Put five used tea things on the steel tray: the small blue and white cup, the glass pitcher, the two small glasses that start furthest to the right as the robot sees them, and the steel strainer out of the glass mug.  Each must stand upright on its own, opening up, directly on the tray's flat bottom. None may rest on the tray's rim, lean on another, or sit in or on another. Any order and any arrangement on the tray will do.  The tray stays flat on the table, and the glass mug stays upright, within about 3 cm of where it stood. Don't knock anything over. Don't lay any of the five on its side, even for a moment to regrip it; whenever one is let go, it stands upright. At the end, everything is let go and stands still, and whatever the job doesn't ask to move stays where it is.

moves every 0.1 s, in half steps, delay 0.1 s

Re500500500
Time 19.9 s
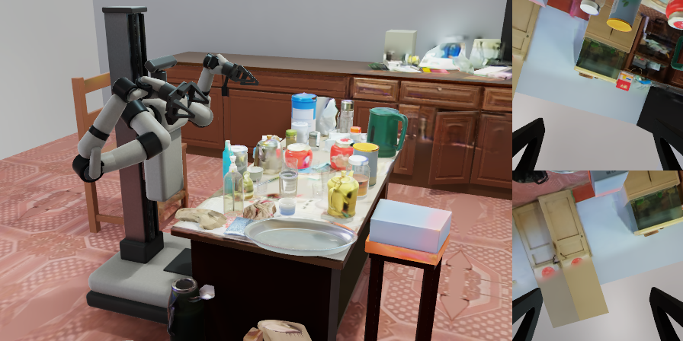C520 R459599657589536470541470586089e365645651 L502599775588536469520531593089e433646838

R501494496504500499500e502500499
R503490490509500497500e505502496
R503488486515498495500e509504495
R504480482518498491500e511506494
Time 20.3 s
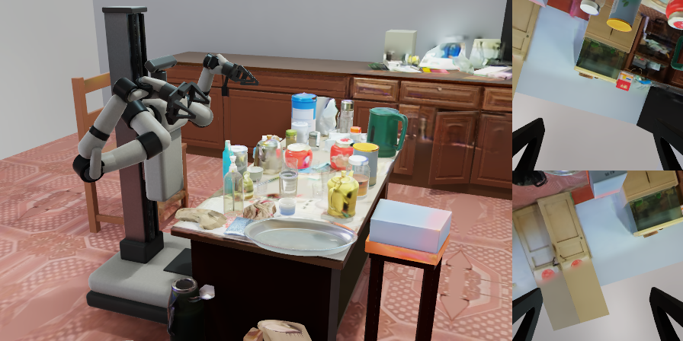C520 R460599656589537473540467586089e366646650 L502599775588536469520531593089e433646838

R502476476522498490500e512506493
R503472473526498489500e516506492
R506470470529496487500e518508491
R507470468533496486500e522508490
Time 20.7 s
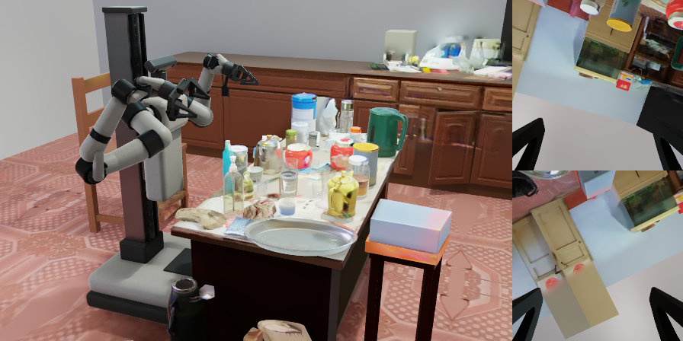C520 R461595651591536479537453580089e369647649 L502599775588536469520531593089e433646838

R510468462538494486500e524510489
R511468460538492486500e528508488
R514468457539492486500e529508487
R519468457543492484500e534510488
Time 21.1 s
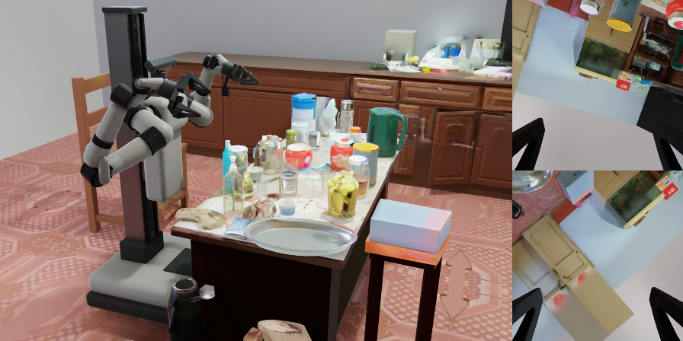C520 R465590643594532494528430565089e375648646 L502599775588536469520531593089e433646838

R522470454546490486500e538510486
R525474453546488487500e540508488
R532476454548488487500e542506487
R540480458549486489500e546506487
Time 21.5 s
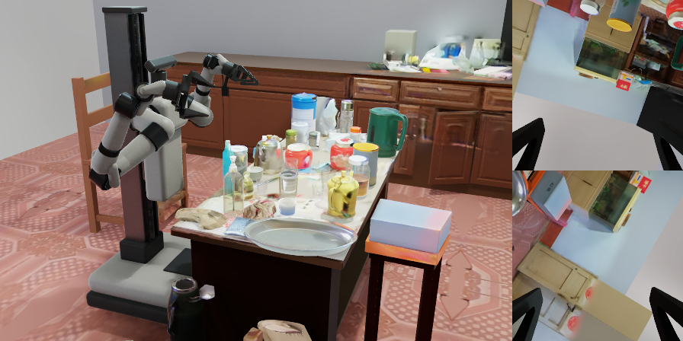C520 R470587635596526508520412544089e381650643 L502599775588536469520531593089e433646838

R546484462550484492500e550502486
R554488466551482494500e553500487
R564490477550480497500e555496488
R574494486549480499500e558494490
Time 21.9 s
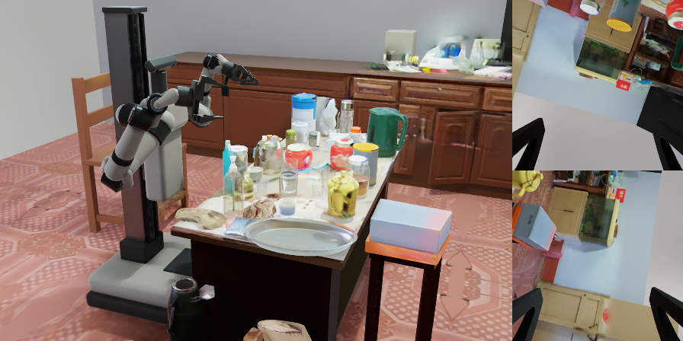C520 R481587628594517528514402512089e391650641 L502599775588536469520531593089e433646838

R580496497548478502500e560490491
R584500510546476504500e561486493
R592506524544476510500e563484496
R597508539541474513500e565478498
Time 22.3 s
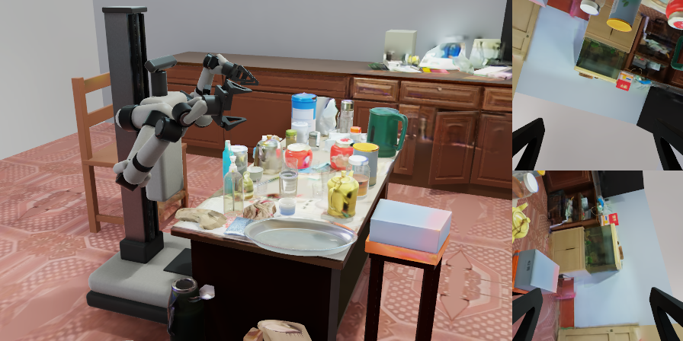C520 R499589629587509548520404482089e403648639 L502599775588536469520531593089e433646838

R599508556538472516500e566474500
R597512569533472520500e565470502
R595516585528472524500e562468505
R591520599525474527500e560464508
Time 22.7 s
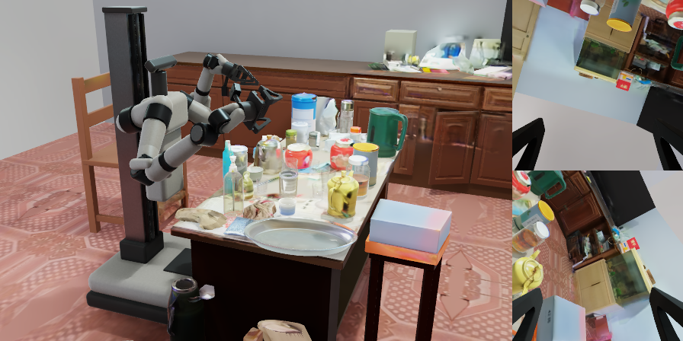C520 R520595642574508566540415466089e416643640 L502599775588536469520531593089e433646838

R583526610521474529500e557464511
R573532618515474531500e554460514
R565540621510476533500e552458515
R554546625506478534500e549456518
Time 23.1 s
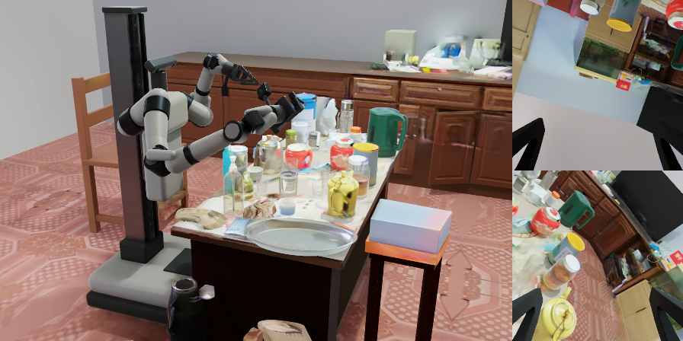C520 R536604666557514581565432466089e427636642 L502599775588536469520531593089e433646838

R541550625501480533500e545456520
R530558619495482534500e542456521
R519564612493484534500e538456522
R510570603489486534500e534456524
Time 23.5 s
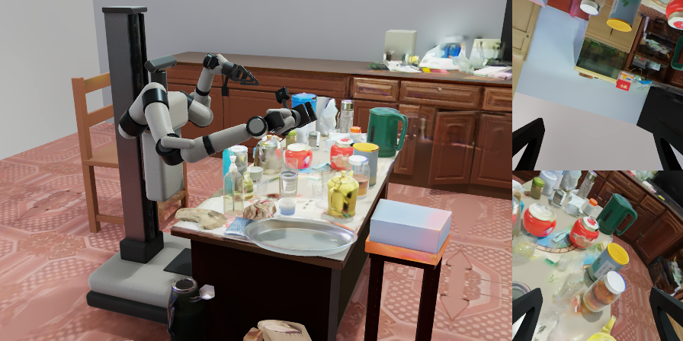C520 R543619695537530588586453480089e436627646 L502599775588536469520531593089e433646838

R501574591484488531500e530456525
R496574578483490530500e528458524
R490574565480492528500e524460525
R486576550480496526500e521462522
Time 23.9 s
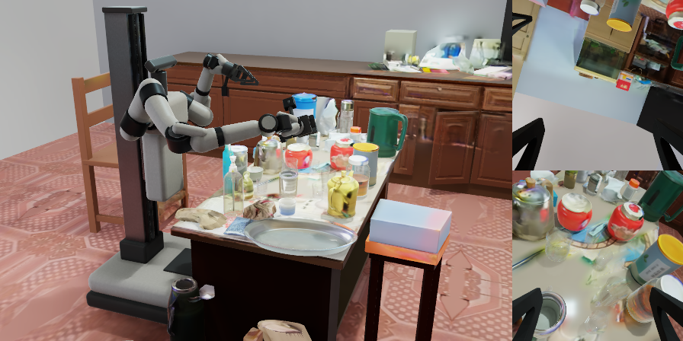C520 R542635710522545586595470491089e441619650 L502599775588536469520531593089e433646838

R484572538479498525500e516462522
R484568525478498523500e514466522
R483560517477498519500e514468521
R482556509478500516500e511472517
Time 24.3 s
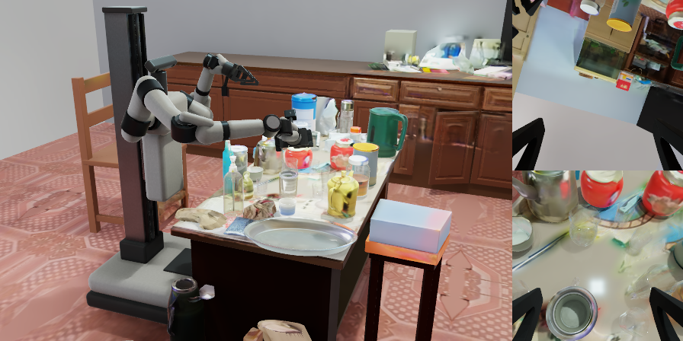C520 R537652718509563577599488499089e445612655 L502599775588536469520531593089e433646838

R484550502480502516500e508476516
R485542495483502512500e505478515
R489534493486502509500e504482511
R493526492488502507500e503486509
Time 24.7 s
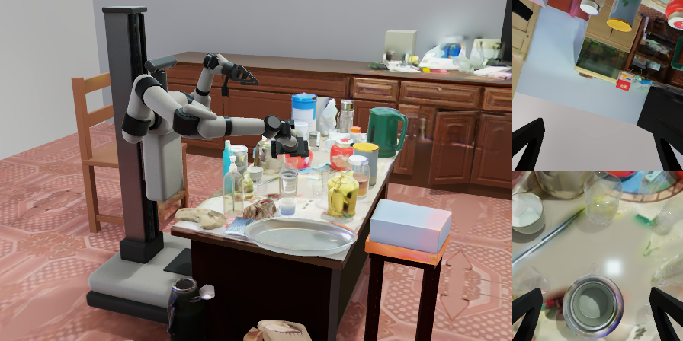C520 R533662718502572569600497500089e446608658 L502599775588536469520531593089e433646838

R495518493491502505500e503490508
R498512494495502504500e502492506
R502506495e501496504
R503502497
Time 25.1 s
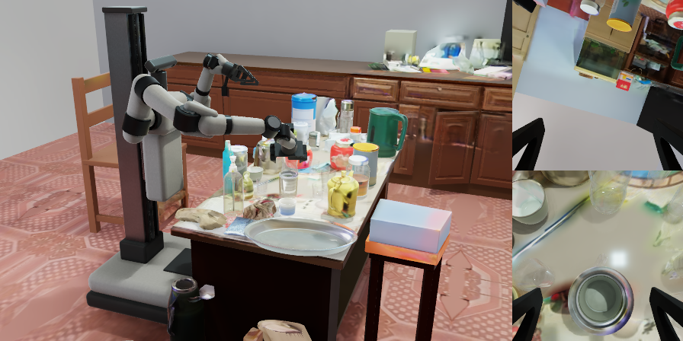C520 R532664718500575566600500500089e447607659 L502599775588536469520531593089e433646838

hold
hold
hold
hold
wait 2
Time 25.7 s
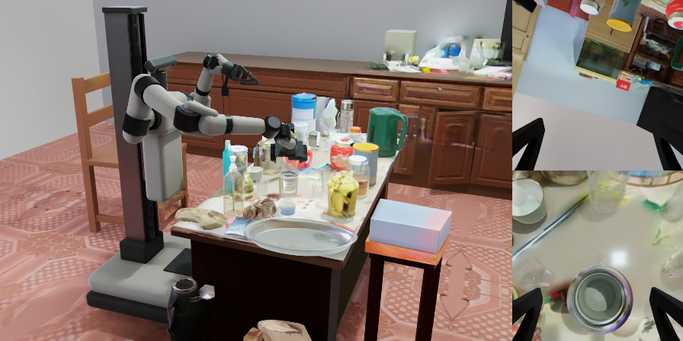C520 R532664717500575566600500499089e447607659 L502599775588536469520531593089e433646838

hold
R501510504
R505520507
R505540509499502498500
R505558507
R501560504
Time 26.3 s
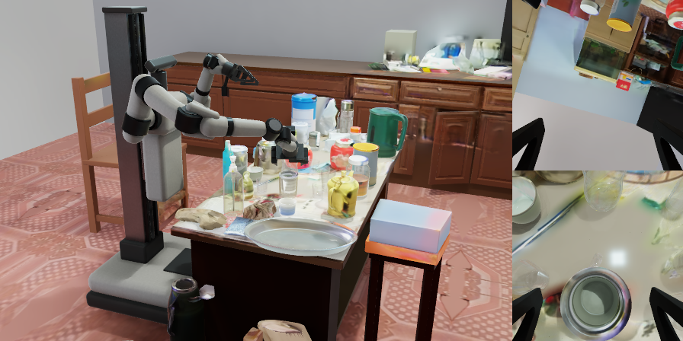C520 R534669718502575566600500498089e448608660 L502599775588536469520531593089e433646838

R501550502
R499534504
R499524503
R501512502500498500494
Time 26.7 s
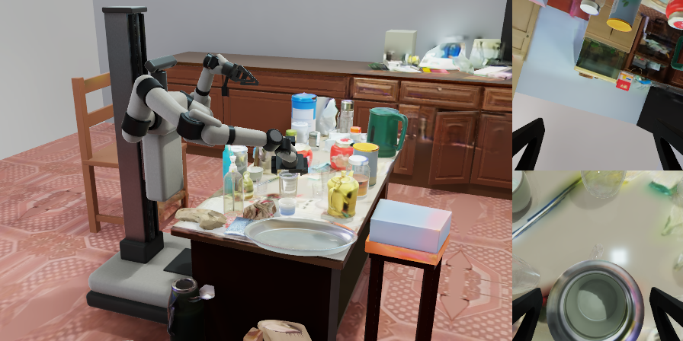C520 R534678719501575566600500497089e449613661 L502599775588536469520531593089e433646838

R500506500500500500494
R499502503499498498488
R499500503499498498488
R498502501499498498488
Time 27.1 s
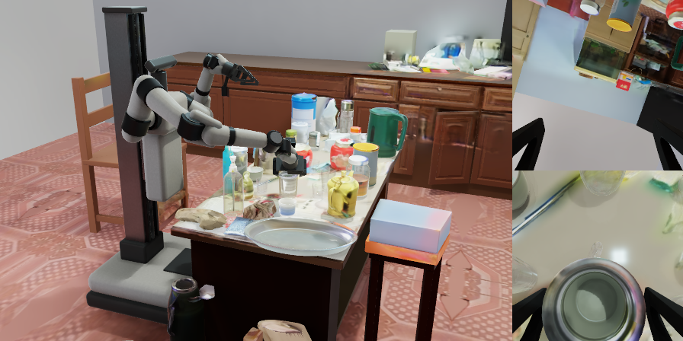C520 R534679718501576566600501497076e450614661 L502599775588536469520531593089e433646838

R498502501500498500488
R498500501500500500494
R498500501500500500494
R499500503500500500494
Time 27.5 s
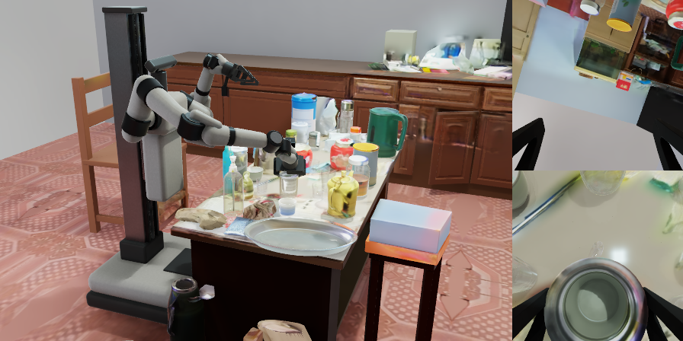C520 R534679719501576565600500498073e450614661 L502599775588536469520531593089e433646838

R500500500500500500504
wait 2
R500488500
R500476500
R501458502
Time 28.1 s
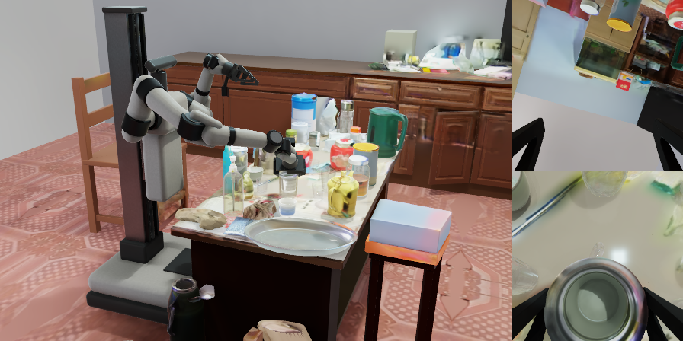C520 R533678720501576566600500498073e449613661 L502599775588536469520531593089e433646838

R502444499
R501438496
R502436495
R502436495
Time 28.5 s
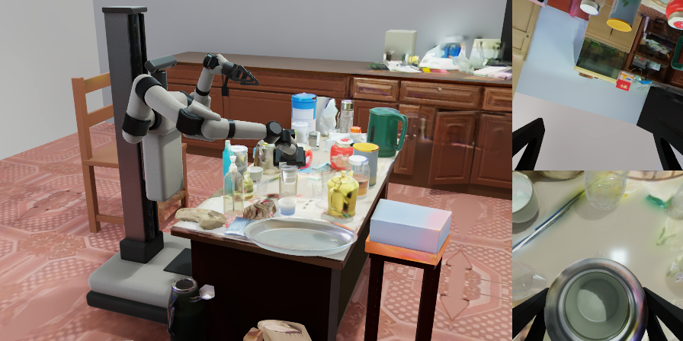C520 R533669720501576565600500499070e449609661 L502599775588536469520531593089e433646838

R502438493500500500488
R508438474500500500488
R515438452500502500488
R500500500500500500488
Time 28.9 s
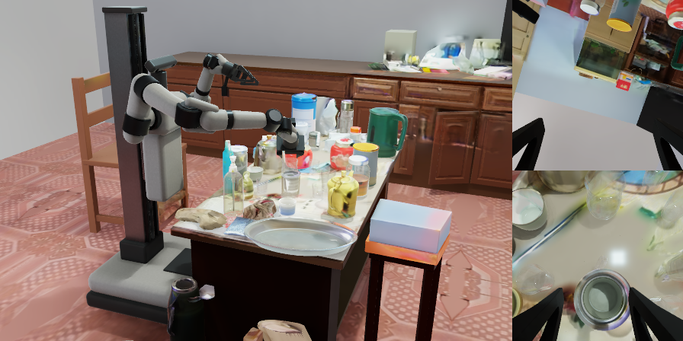C520 R534658718501576565600500499052e448604661 L502599775588536469520531593089e433646838

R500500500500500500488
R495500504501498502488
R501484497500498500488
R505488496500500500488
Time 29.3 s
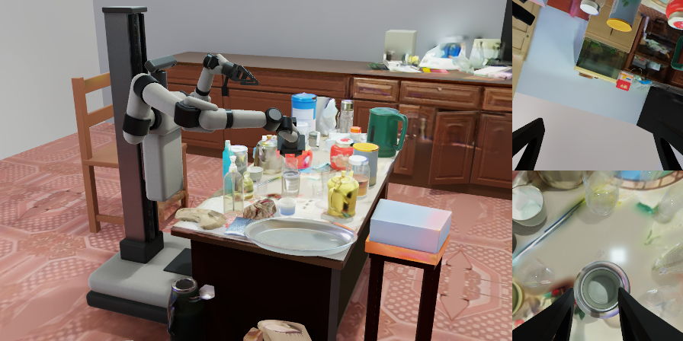C520 R534658716501576564600500499033e447603660 L502599775588536469520531593089e433646838

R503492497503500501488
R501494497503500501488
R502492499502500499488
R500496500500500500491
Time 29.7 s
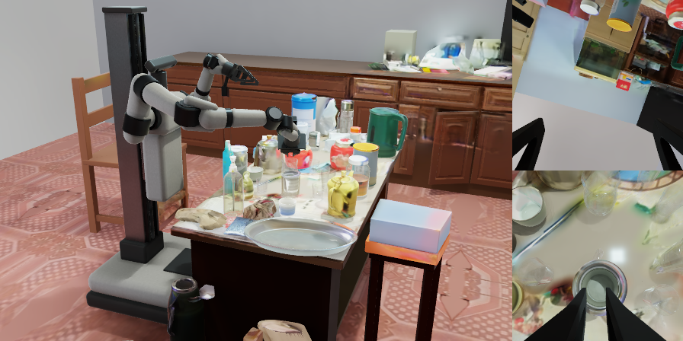C520 R535657716501576565600500498013e447603660 L502599775588536469520531593089e433646838

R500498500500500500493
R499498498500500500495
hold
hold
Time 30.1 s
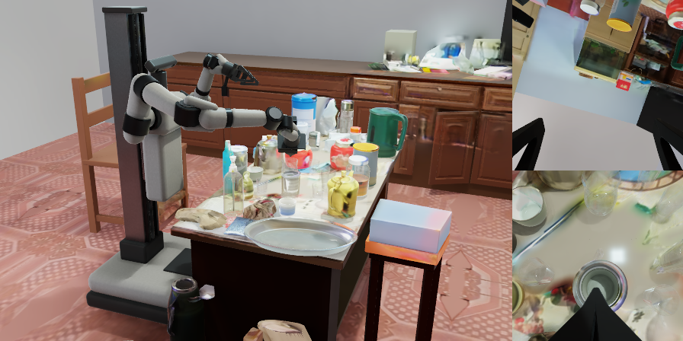C520 R535657716501576565600500498000e447603660 L502599775588536469520531593089e433646838

hold
R501504504500500500540
R505508507500500500540
R507522512502500499540
R509532520504500501540
R509532518503500501540
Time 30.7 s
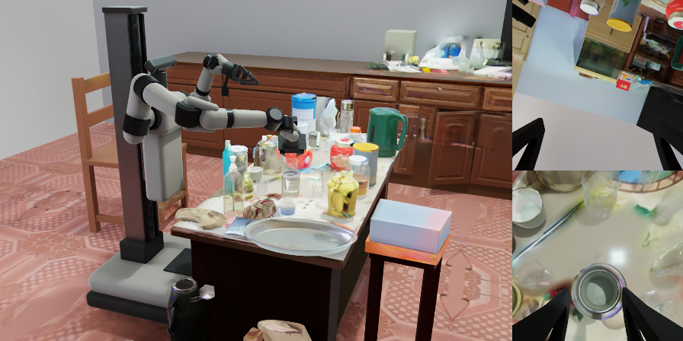C520 R535659717500576566600500499050e448604661 L502599775588536469520531593089e433646838

R509524512500502500532
R506510506499502496516
R504506501499502496506
R504506499
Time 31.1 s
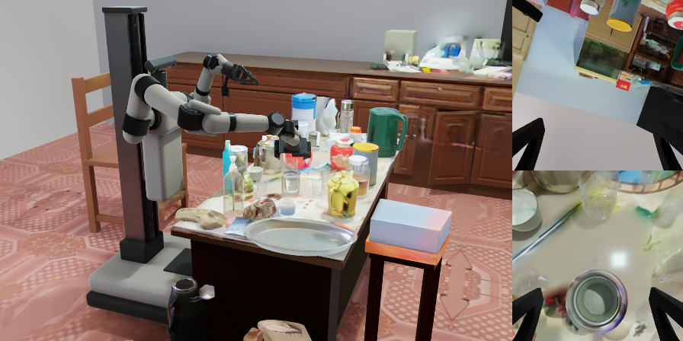C520 R536662719501575566600501499088e449606662 L502599775588536469520531593089e433646838

R503506501
R502506499
R501506497
hold
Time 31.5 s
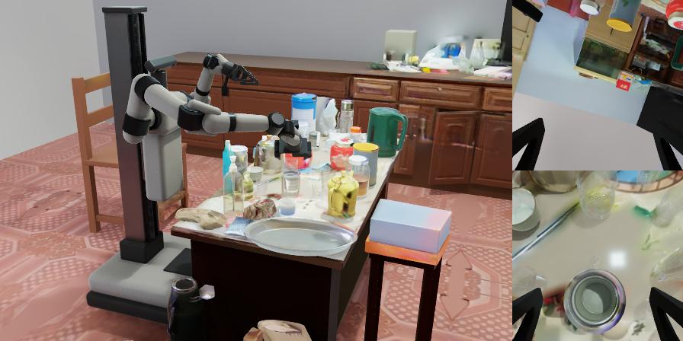C520 R537662719501575566600500498089e449606662 L502599775588536469520531593089e433646838

hold
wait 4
R499512503
R498524505
R496550506499498503500
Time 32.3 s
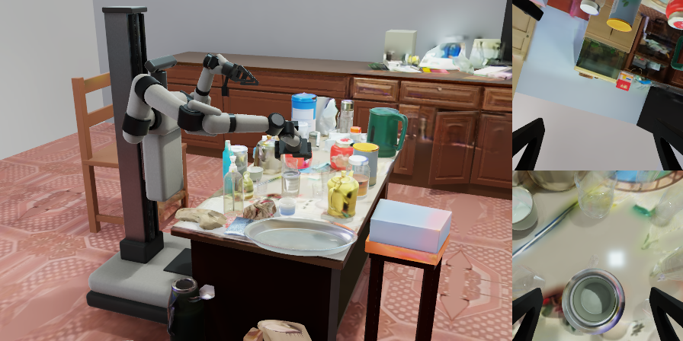C520 R537663719502575566600499498089e450607662 L502599775588536469520531593089e433646838

R494566506
R496564506
R499556498
R505536496
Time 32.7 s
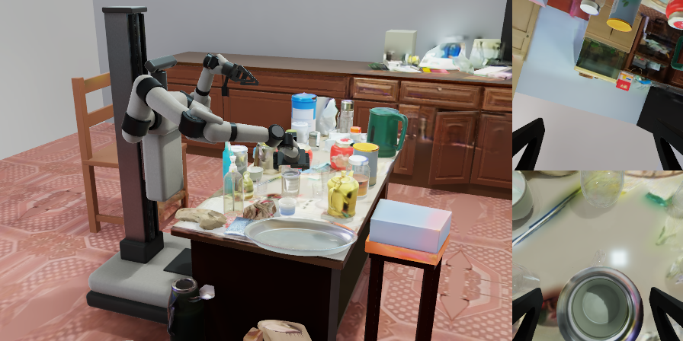C520 R535676720500576566600500499089e451613663 L502599775588536469520531593089e433646838

R504524501
R503512501500500500494
R502506499500500500494
R503502497500502500488
